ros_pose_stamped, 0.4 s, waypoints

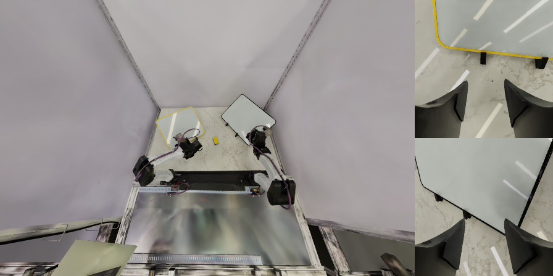R 318 -317 146, 87 -23 -44, -42 -81 -41, 58. L 236 226 119, 68 49 -55, 62 -79 6, 55. Camera -165 16 949, 50 2 -86, 1 -100 -2
right_pose: {position: {x: 0.3178, y: -0.3168, z: 0.1455}, orientation: {x: -0.793, y: 0.305, z: -0.524, w: 0.058}}
right_gripper: {position: 0.0577}
left_pose: {position: {x: 0.2358, y: 0.2256, z: 0.1185}, orientation: {x: -0.826, y: -0.300, z: -0.458, w: 0.131}}
left_gripper: {position: 0.0546}

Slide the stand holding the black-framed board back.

right_pose: {position: {x: 0.3798, y: -0.2061, z: 0.0744}, orientation: {x: -0.783, y: 0.408, z: -0.422, w: -0.207}}
right_gripper: {position: 0.0459}
left_pose: {position: {x: 0.2358, y: 0.2257, z: 0.1183}, orientation: {x: -0.826, y: -0.300, z: -0.458, w: 0.132}}
left_gripper: {position: 0.0550}
